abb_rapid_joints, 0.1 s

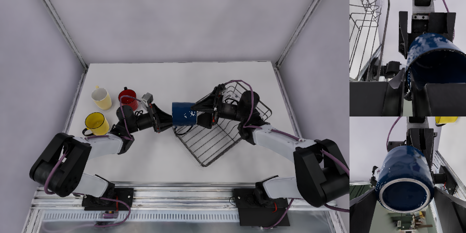R joints 20 81 35 42 -56 88, 253 -39 253, 24 97 -2, -1 -2 -100, 85. L joints -26 85 26 56 44 -90, 251 28 211, 35 -94 -2, 4 -1 100, 6. Camera -113 13 858, 50 3 -86, 1 -100 -3
T_ROB_R: MoveAbsJ [19.8,80.7,35.1,42.4,-55.6,87.9], vmax, fine, tool0;
T_ROB_R: g_MoveTo 84.9;
T_ROB_L: MoveAbsJ [-25.5,84.8,26.1,56.3,44.0,-89.9], vmax, fine, tool0;
T_ROB_L: g_MoveTo 6.3;

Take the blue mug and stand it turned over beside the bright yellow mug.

T_ROB_R: MoveAbsJ [19.8,80.6,35.2,42.9,-55.6,88.8], vmax, fine, tool0;
T_ROB_R: g_MoveTo 86.4;
T_ROB_L: MoveAbsJ [-25.8,84.5,26.7,55.9,43.7,-89.4], vmax, fine, tool0;
T_ROB_L: g_MoveTo 0.0;
